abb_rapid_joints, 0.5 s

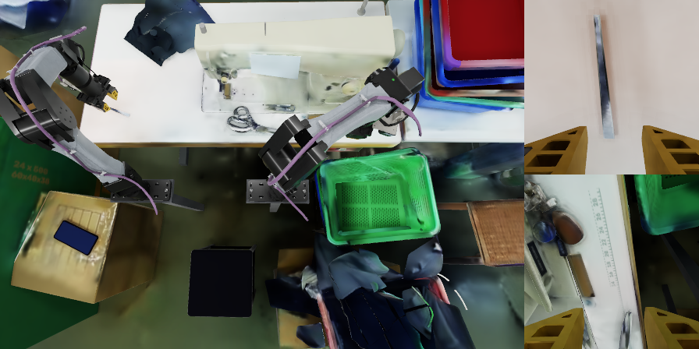R joints -55 86 75 -73 -6 46, 174 -446 159, 14 -2 -99, -97 18 -15, 34. L joints 22 108 75 -60 1 -43, 303 352 53, -4 -3 -100, 91 -41 -2, 32. Camera -122 -199 873, 20 2 -98, 1 -100 -2
T_ROB_R: MoveAbsJ [-54.7,85.6,74.6,-73.0,-6.0,45.8], vmax, fine, tool0;
T_ROB_R: g_MoveTo 34.2;
T_ROB_L: MoveAbsJ [22.4,107.6,75.0,-60.1,0.7,-43.4], vmax, fine, tool0;
T_ROB_L: g_MoveTo 32.0;

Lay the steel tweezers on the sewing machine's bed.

T_ROB_R: MoveAbsJ [-57.0,87.5,79.4,-79.2,-5.3,43.0], vmax, fine, tool0;
T_ROB_L: MoveAbsJ [24.3,104.6,70.6,-56.2,0.1,-42.4], vmax, fine, tool0;
T_ROB_L: g_MoveTo 31.5;
